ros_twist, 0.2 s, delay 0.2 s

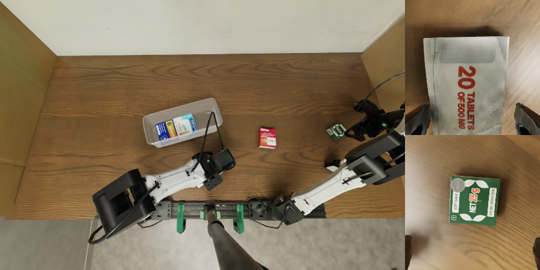R 315 -587 104, 16 13 -98, 54 -84 -2, 93. L 140 3 27, 6 -9 -99, -84 -54 0, 63. Camera 42 19 838, 32 1 -95, 0 -100 -1

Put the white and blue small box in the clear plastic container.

right_twist: {linear: {x: 0.000, y: 0.000, z: 0.000}, angular: {x: 0.00, y: 0.00, z: 0.00}}
right_gripper: {position: 0.094}
left_twist: {linear: {x: -0.003, y: 0.001, z: 0.001}, angular: {x: 0.01, y: 0.01, z: 0.00}}
left_gripper: {position: 0.054}
